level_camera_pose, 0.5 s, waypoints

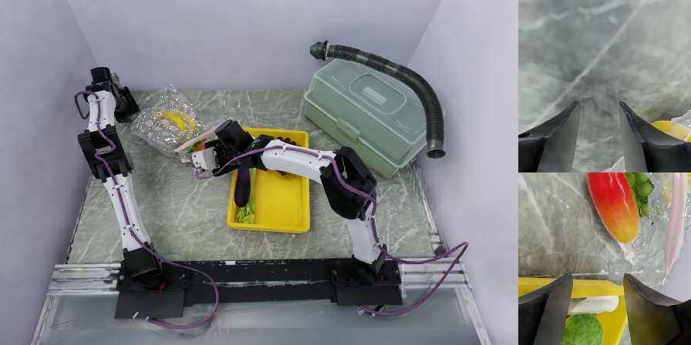R -101 833 560, -58 72 39, -27 -62 74, 51. L -453 908 778, -2 84 54, 87 -25 42, 40. Camera 942, 1 86 51, 100 -1 0
R475708390442572539473438574051 L387727444498584554587475542040

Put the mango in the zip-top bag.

R473705390432557546518452586038 L388727443498584554587475542040
